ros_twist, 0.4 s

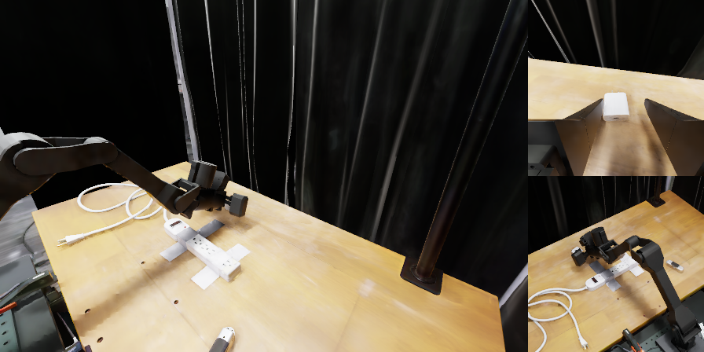R 616 43 47, 86 16 -48, 19 -98 1, 58. Camera 206 -429 438, 70 57 -44, 63 -78 0

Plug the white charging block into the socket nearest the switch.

twist: {linear: {x: 0.001, y: 0.014, z: -0.055}, angular: {x: 0.05, y: -0.08, z: 0.10}}
gripper: {position: 0.062}
